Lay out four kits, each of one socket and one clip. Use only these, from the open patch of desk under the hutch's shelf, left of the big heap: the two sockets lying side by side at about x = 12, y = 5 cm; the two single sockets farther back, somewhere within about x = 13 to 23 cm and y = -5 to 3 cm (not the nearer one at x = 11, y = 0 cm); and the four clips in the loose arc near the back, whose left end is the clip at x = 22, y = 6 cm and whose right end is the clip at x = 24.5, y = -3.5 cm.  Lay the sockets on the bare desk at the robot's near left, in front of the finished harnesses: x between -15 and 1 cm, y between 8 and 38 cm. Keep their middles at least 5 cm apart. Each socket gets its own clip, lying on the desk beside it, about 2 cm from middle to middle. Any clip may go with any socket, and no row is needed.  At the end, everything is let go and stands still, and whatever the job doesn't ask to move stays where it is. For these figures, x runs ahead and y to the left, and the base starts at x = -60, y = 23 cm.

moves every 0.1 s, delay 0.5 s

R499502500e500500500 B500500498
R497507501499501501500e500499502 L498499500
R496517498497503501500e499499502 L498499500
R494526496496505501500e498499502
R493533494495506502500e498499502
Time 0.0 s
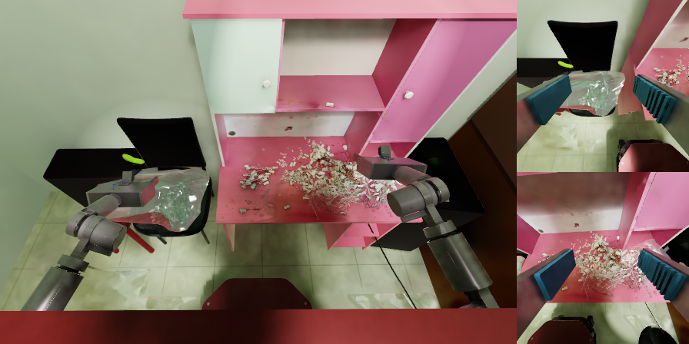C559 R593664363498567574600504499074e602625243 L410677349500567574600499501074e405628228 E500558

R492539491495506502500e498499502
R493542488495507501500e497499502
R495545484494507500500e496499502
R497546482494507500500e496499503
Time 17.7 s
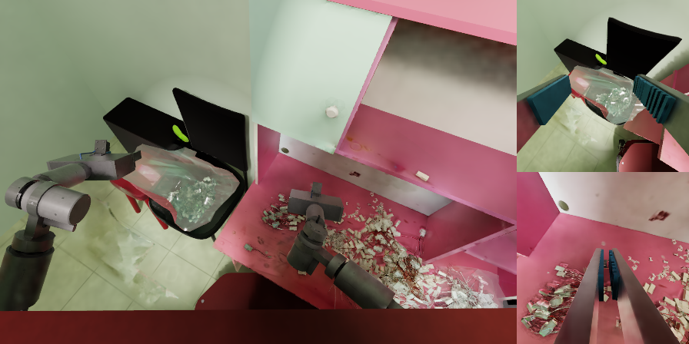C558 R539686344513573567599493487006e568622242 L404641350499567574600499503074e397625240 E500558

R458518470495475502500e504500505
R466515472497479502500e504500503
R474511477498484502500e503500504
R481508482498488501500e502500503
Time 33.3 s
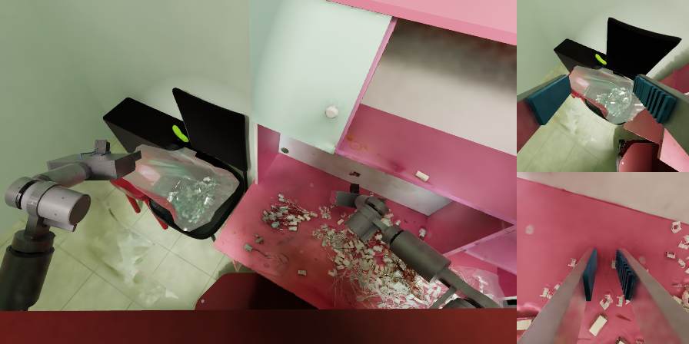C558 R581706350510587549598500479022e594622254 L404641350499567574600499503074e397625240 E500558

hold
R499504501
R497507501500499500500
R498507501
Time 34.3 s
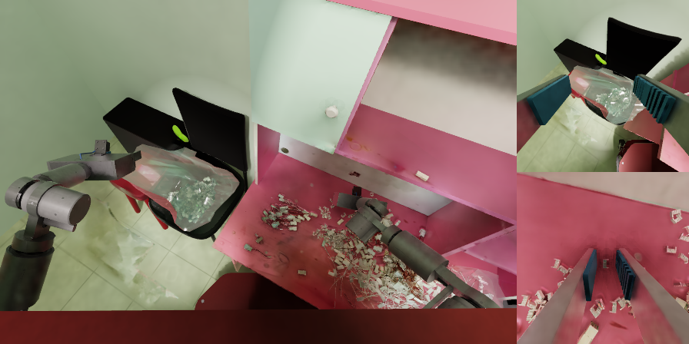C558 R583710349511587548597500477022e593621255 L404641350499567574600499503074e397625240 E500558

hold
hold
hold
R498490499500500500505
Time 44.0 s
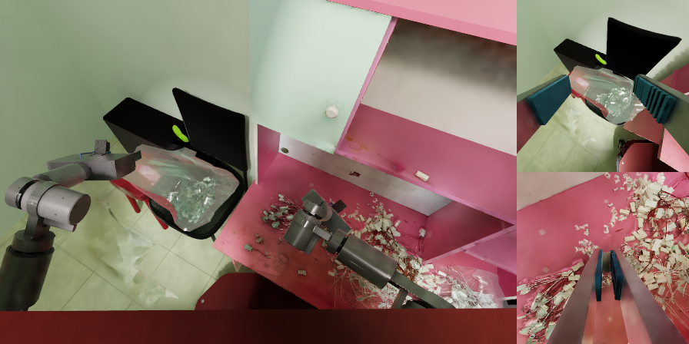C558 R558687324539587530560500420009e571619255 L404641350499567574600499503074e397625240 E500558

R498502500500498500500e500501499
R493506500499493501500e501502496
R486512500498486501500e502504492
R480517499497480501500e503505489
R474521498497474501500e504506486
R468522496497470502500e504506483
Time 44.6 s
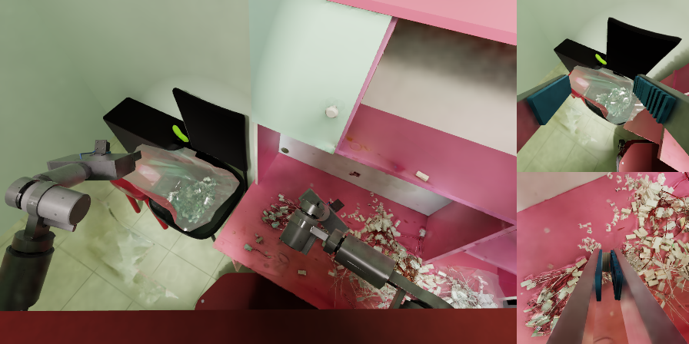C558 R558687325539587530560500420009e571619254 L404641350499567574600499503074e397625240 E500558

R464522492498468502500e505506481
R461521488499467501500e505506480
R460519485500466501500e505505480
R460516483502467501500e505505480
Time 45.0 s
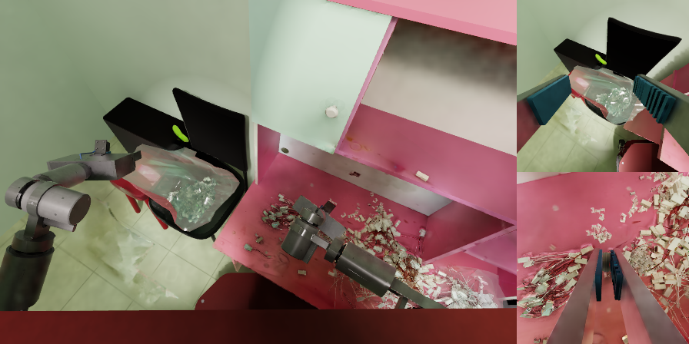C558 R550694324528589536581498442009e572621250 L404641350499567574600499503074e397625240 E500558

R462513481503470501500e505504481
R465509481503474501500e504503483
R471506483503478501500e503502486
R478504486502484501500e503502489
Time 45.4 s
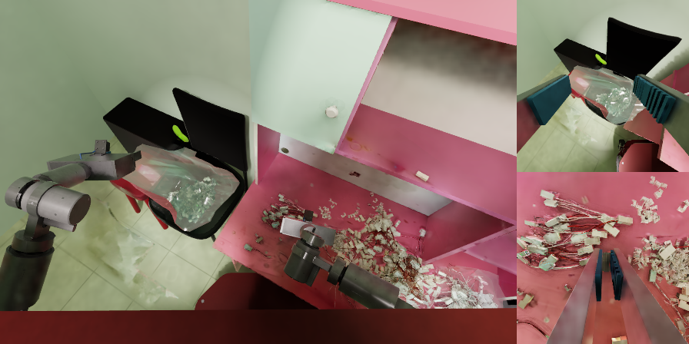C558 R533702320506590543599499489009e574623242 L404641350499567574600499503074e397625240 E500558

R487503492501491501500e502501494
R495501497501496501500e501501497
hold
hold
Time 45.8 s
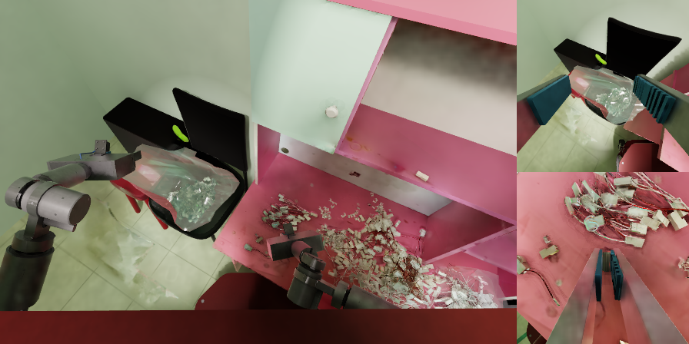C558 R519706312486588546596500529009e576624236 L404641350499567574600499503074e397625240 E500558

hold
hold
R501505500
R501510501500501499500
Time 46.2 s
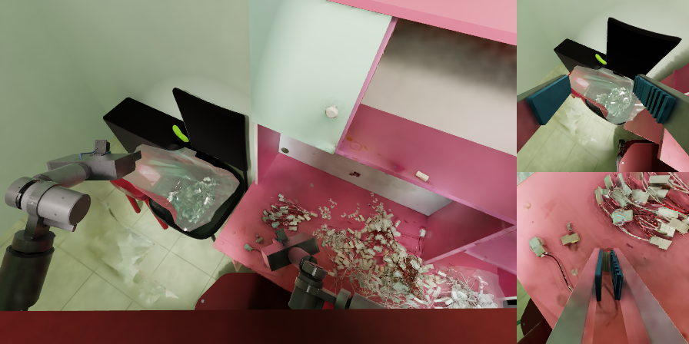C558 R515707310481587546593501537009e576624234 L404641350499567574600499503074e397625240 E500558

R501509501
R499504501
R499502500500500500509e505501507
R499501500500500500509e506501506
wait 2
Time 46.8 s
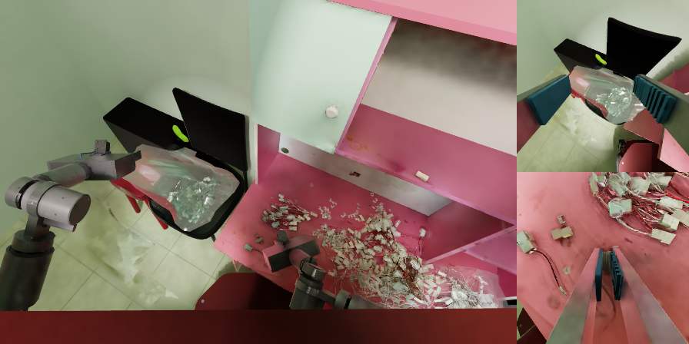C558 R516710310483587546593500536009e576624234 L404641350499567574600499503074e397625240 E500558

hold
hold
R503490501
R505480502
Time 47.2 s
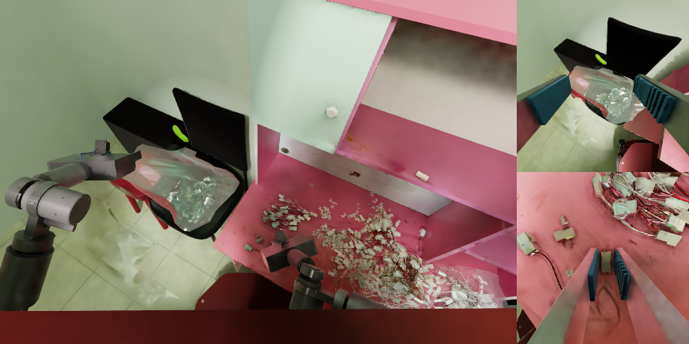C558 R515710310482587546593500536017e577624236 L404641350499567574600499503074e397625240 E500558

R519471508500500500508
R533466513500500500508
R523481509e522501505
R506496502e509500505
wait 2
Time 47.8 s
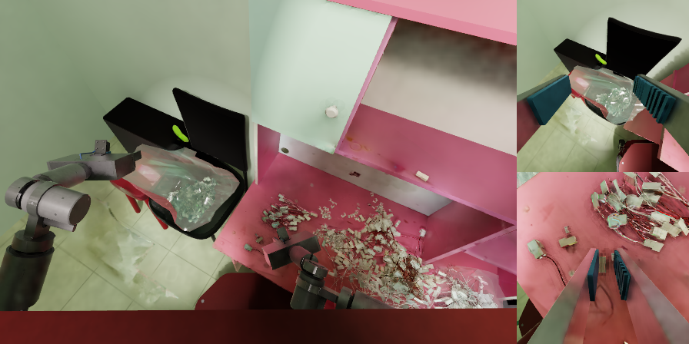C558 R519702312482587546593500537023e580625236 L404641350499567574600499503074e397625240 E500558

hold
R516504510499505500500e503500504
R556512536499518498500e508499512
R602518559500532497500e514498521
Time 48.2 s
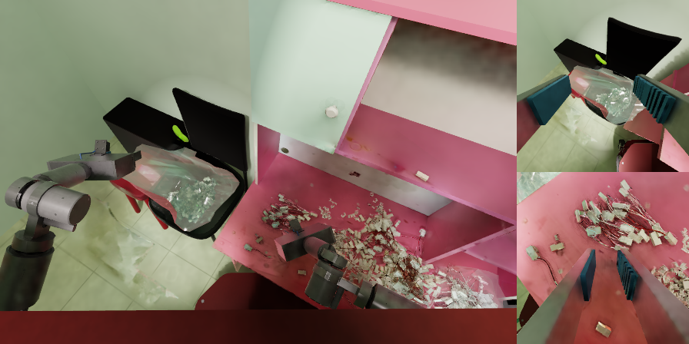C558 R525697315483587546593499536025e587625237 L404641350499567574600499503074e397625240 E500558

R629516564501541499500e518496526
R633512553501542500500e519495527
R612507535502536501500e515494523
R569502518502523502500e510496514
R526500507501509501500e504498506
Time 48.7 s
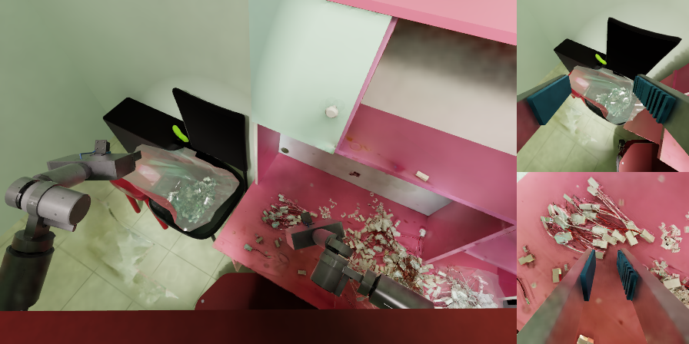C558 R541701324493588547598499518025e588625240 L404641350499567574600499503074e397625240 E500558

R504500502
hold
hold
hold
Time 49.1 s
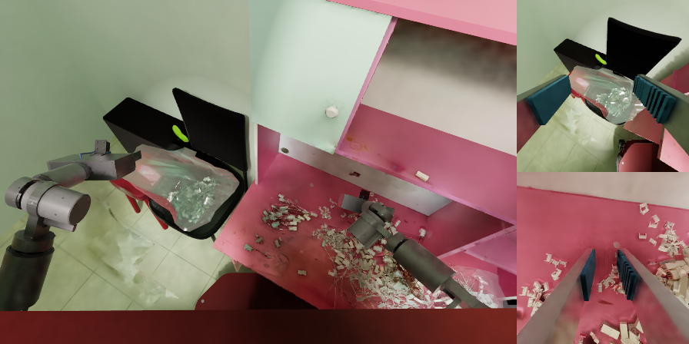C558 R590705344519587546593499464025e595623250 L404641350499567574600499503074e397625240 E500558

R499506501
R498512501
R497509501
R499505500
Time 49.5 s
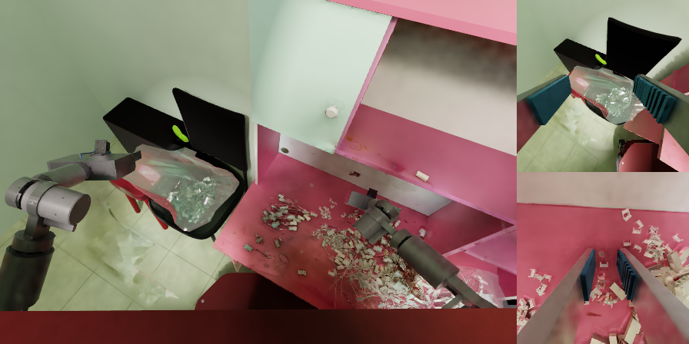C558 R594706345520587545591500459025e595623251 L404641350499567574600499503074e397625240 E500558

R500505500
R500505500
R499503501
R499501501499500500482
R500501500499500500482
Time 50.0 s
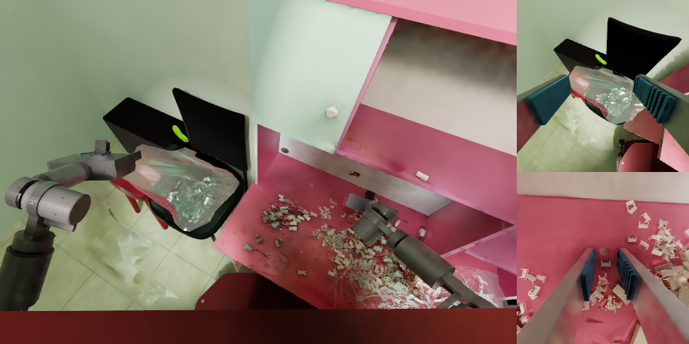C558 R593709345520587545591500459025e594622252 L404641350499567574600499503074e397625240 E500558

R501501499500500500494
R501500500
R500500500
hold
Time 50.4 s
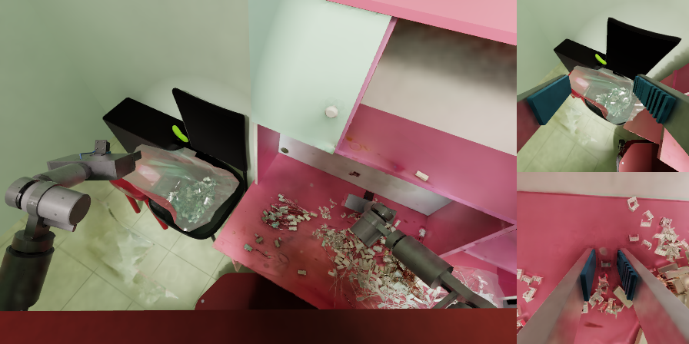C558 R592710346520587545591500459013e594622252 L404641350499567574600499503074e397625240 E500558

R498490498
R496480497
R481475486
R467472476
R461471472
R462471473
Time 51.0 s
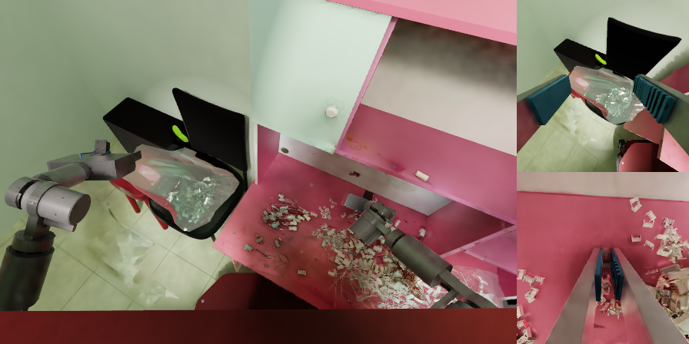C558 R592709346520587545591500460010e594622252 L404641350499567574600499503074e397625240 E500558

R478484484
R494497495
hold
hold
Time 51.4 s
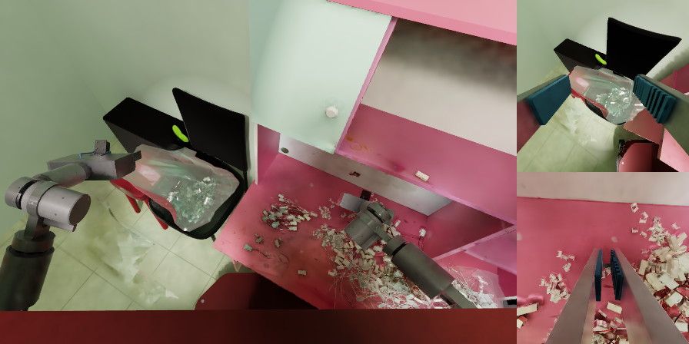C558 R583698339520587545591500459010e592624246 L404641350499567574600499503074e397625240 E500558

hold
R489505494500495499500e499501494
R458519477500482498500e495503480
R422532453499468498500e491503464
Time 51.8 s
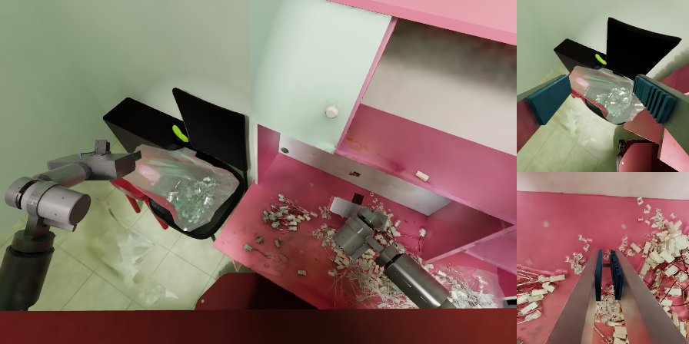C558 R575692333520587545591500460010e589625241 L404641350499567574600499503074e397625240 E500558

R400534432499461500500e488501456
R402526427500464502500e488499459
R432514445500476503500e492498472
R473505476499491501500e496499489
R495501495
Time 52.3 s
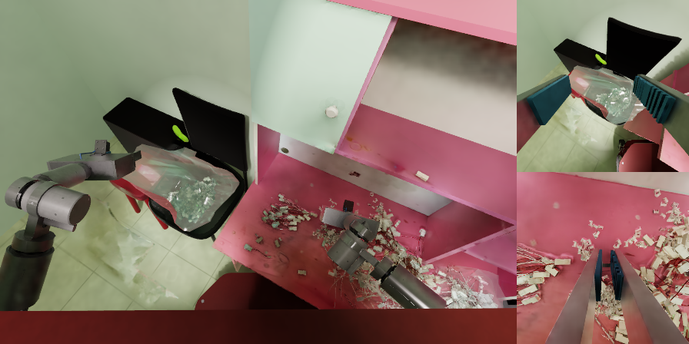C558 R563697327514586548597498477010e588625236 L404641350499567574600499503074e397625240 E500558

hold
hold
hold
R500506501
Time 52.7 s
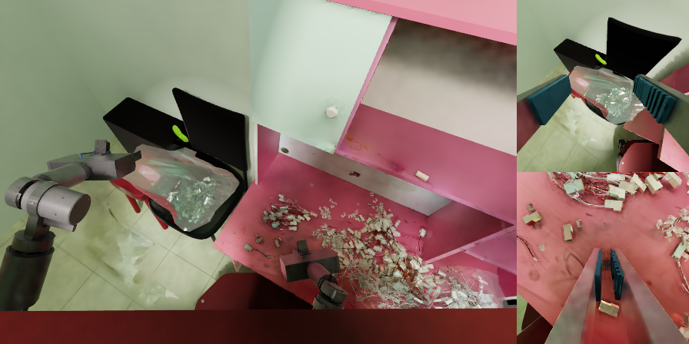C558 R530707301490587548598500520010e584625222 L404641350499567574600499503074e397625240 E500558

R500512501501499501500
R500509501
R500505500
R500502500500500500509
R500501500500500500509
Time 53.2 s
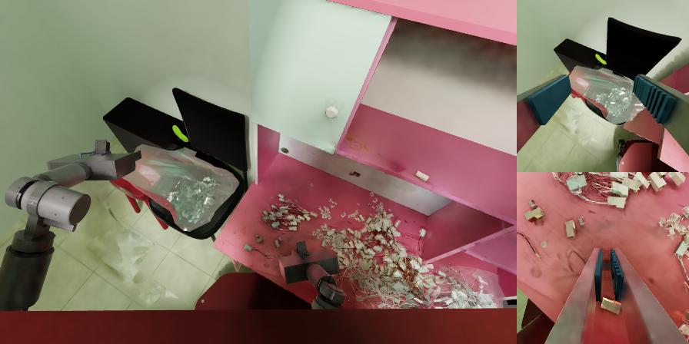C558 R531708301491587548598500520010e584625222 L404641350499567574600499503074e397625240 E500558

hold
hold
hold
hold
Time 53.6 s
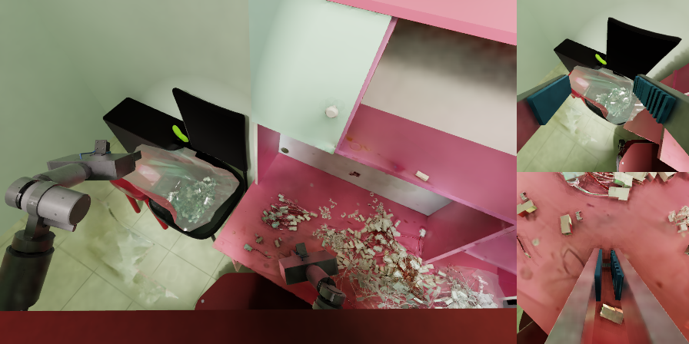C558 R530710301489587549598501520014e584625222 L404641350499567574600499503074e397625240 E500558

R502490502
R504480503
R520474511500500500506e520501504
R537472519500500500506e531501508
R543470523
R542470522
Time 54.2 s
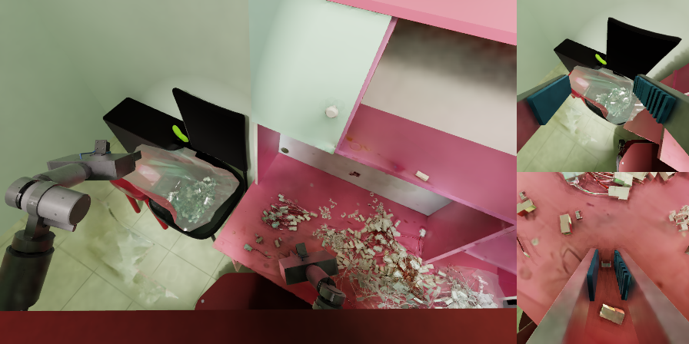C558 R530708302489587549598501521018e586625223 L404641350499567574600499503074e397625240 E500558

R524484513
R507497503
hold
hold
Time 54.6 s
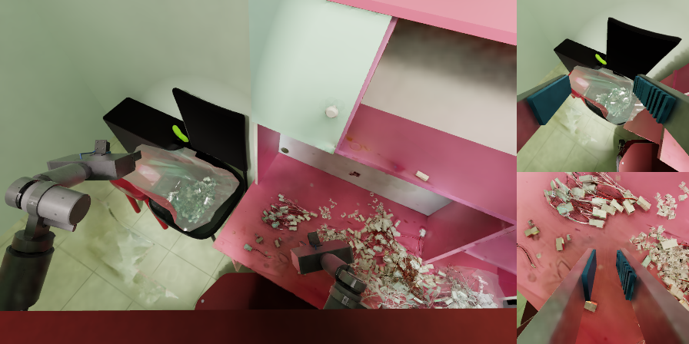C558 R542696309489587549598501521024e593625224 L404641350499567574600499503074e397625240 E500558

hold
hold
R510504508500504499500e499501503
R535513527502512499500e501501509
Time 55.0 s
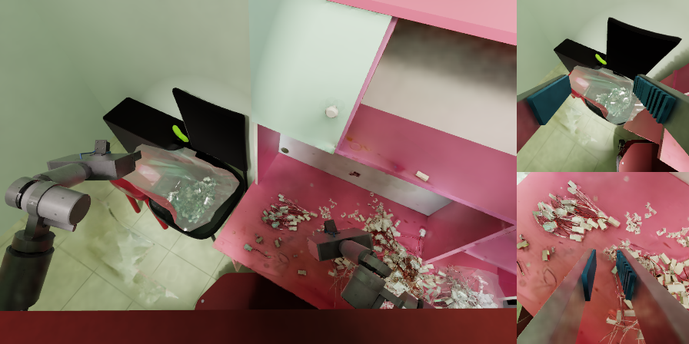C558 R549692312490586549598500520024e599625226 L404641350499567574600499503074e397625240 E500558

R564521545504521499500e503501514
R585525549505526498500e504500518
R587524543505526499500e504500519
R574520530504521501500e503500516
R546512517502513501500e502500510
R517505506501505500500e501500505
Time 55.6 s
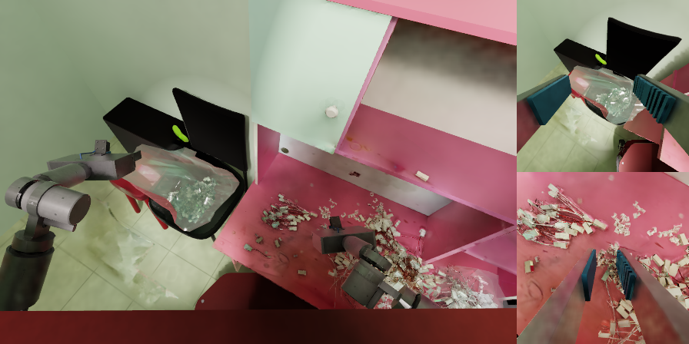C558 R563698322499585552600499503024e599625229 L404641350499567574600499503074e397625240 E500558

R503500502
hold
hold
hold
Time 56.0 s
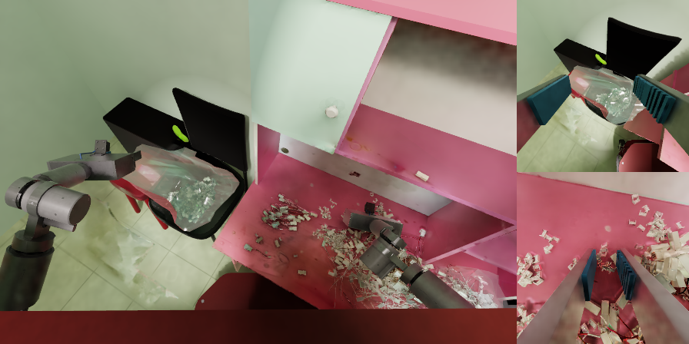C558 R593706336516583554596500472024e600625235 L404641350499567574600499503074e397625240 E500558

R500502500500500500482
R500504500500500500482
R500504500
R500504500
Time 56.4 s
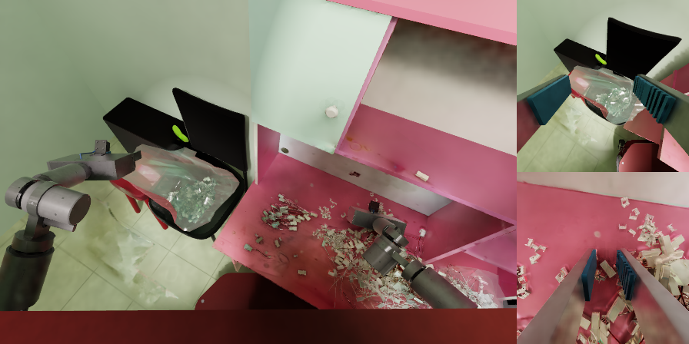C558 R593706336516582554596500471024e600625236 L404641350499567574600499503074e397625240 E500558

R500504501
R500503501
R500502500
R499502499
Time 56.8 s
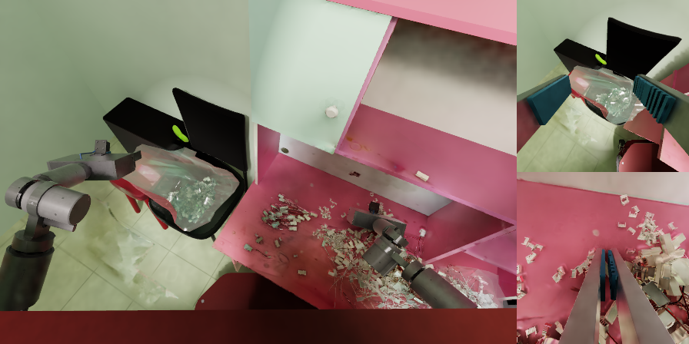C558 R594707336516582554596500471003e600625236 L404641350499567574600499503074e397625240 E500558

R499502499
R500502499
R500502499
R499502499
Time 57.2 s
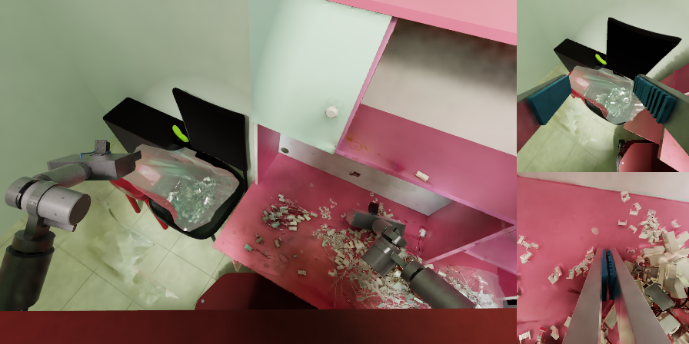C558 R594709336516582554596500471002e600625236 L404641350499567574600499503074e397625240 E500558

R499502498
R500502498
R500503499
R500500500
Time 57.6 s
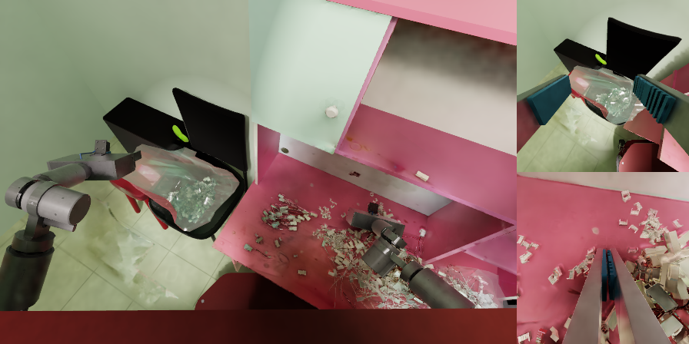C558 R594709336516582555596500472002e600625236 L404641350499567574600499503074e397625240 E500558

R500500500
hold
R500500499
R500499499
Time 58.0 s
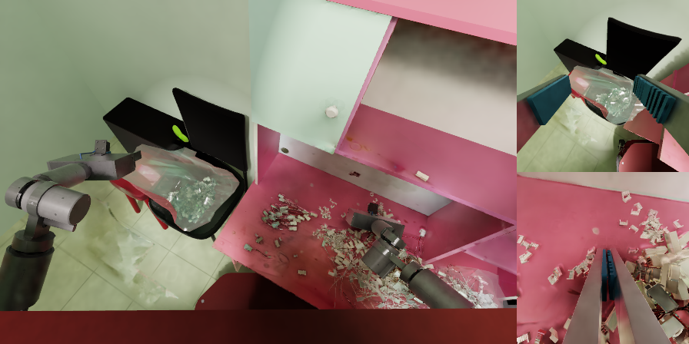C558 R594709337517582556596500472002e600625236 L404641350499567574600499503074e397625240 E500558

hold
hold
hold
R501501500500508500500
R501501501500517500500
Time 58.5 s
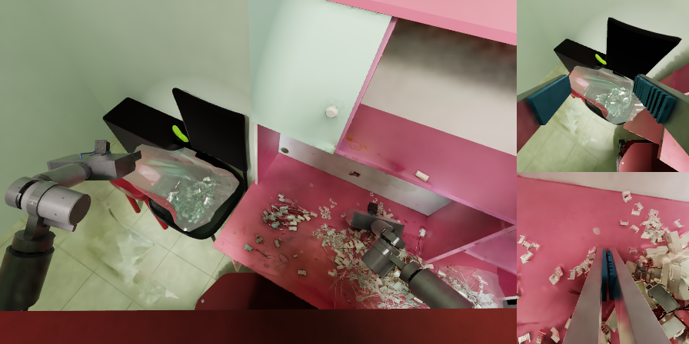C558 R593709336516582555596500472002e599625236 L404641350499567574600499503074e397625240 E500558

R500500502500519500500
R500499503500519500500
R500499502500518500500
R500500502500516500500
R501500501500516500500
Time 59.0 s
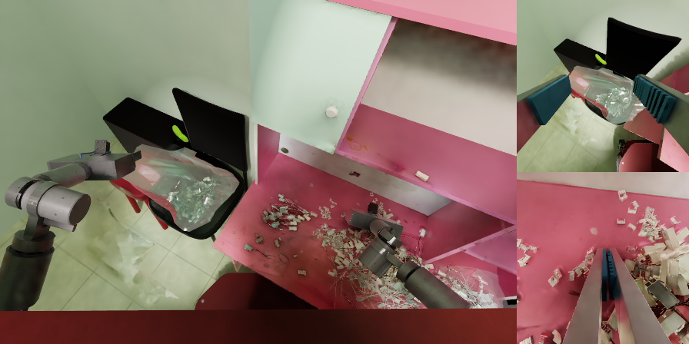C558 R594709336523582553592500460002e595625238 L404641350499567574600499503074e397625240 E500558

R501499502500516500500
R500499503500515500496
R500500503500515500500
R502500505500508500500
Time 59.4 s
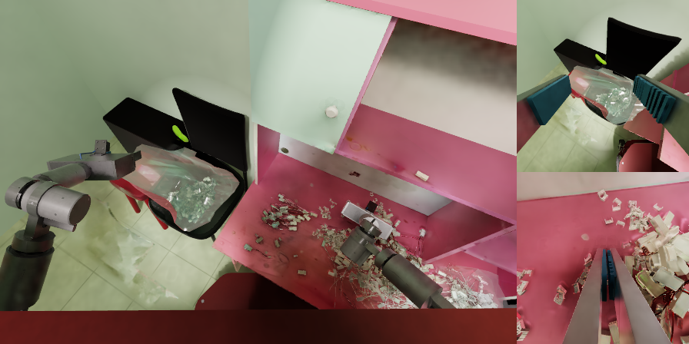C558 R594709337537582544578500437002e586624246 L404641350499567574600499503074e397625240 E500558

R505499508
R504500505
R503500504
R504500506
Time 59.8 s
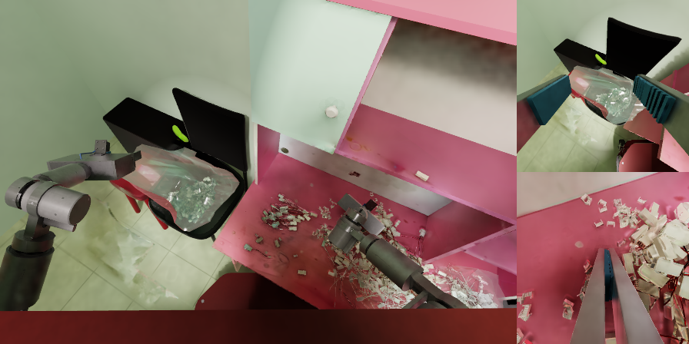C558 R595709337546582535561499420000e580622254 L404641350499567574600499503074e397625240 E500558

R505501507e506496510
R504500507e506496510
R503500504
R503500503500496500500
